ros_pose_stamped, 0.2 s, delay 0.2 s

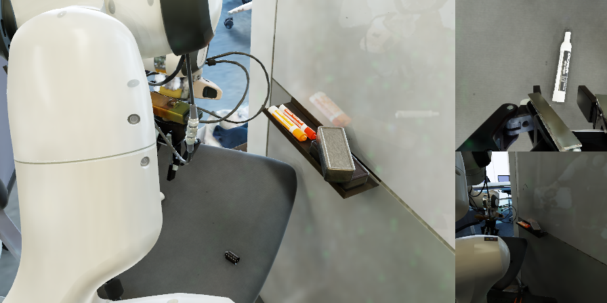R 491 225 65, -39 7 -92, 11 99 2, 44. Camera -151 -167 765, 70 27 -66, 36 -93 0
pose: {position: {x: 0.4907, y: 0.2251, z: 0.0648}, orientation: {x: -0.053, y: -0.978, z: -0.022, w: 0.203}}
gripper: {position: 0.0440}

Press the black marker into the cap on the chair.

pose: {position: {x: 0.5007, y: 0.2545, z: 0.0581}, orientation: {x: -0.109, y: -0.965, z: -0.034, w: 0.234}}
gripper: {position: 0.0437}
